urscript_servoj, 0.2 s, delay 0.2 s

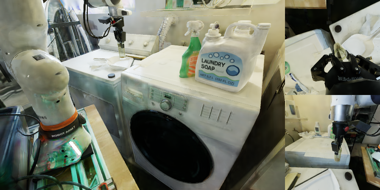R joints 19 9 26 -109 -5 118 46, 428 408 197, -2 -2 -100, -1 100 -2, 47. Camera 86 -484 429, 39 73 -56, 86 -51 -7
servoj([0.3269, 0.1614, 0.4587, -1.9092, -0.0892, 2.0509, 0.7973])
rq_move(120)

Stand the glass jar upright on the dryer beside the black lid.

servoj([0.3718, 0.1816, 0.4682, -2.0171, -0.1205, 2.2015, 0.9022])
rq_move(235)
